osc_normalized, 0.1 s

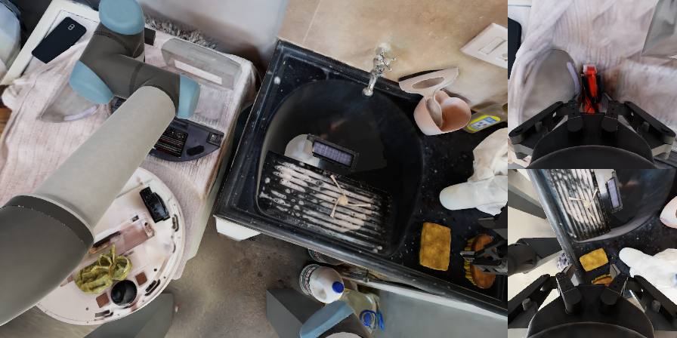R 306 -505 360, 0 0 -100, 76 -64 0, 74. L 732 249 159, 3 20 -98, -17 -96 -21, 44. Camera 311 17 935, 23 -12 -97, -3 -99 12

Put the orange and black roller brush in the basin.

[0.000, 0.000, 0.000, 0.000, 0.000, 0.000, -0.74, 0.002, -0.001, 0.006, 0.000, 0.000, 0.000, 0.93]
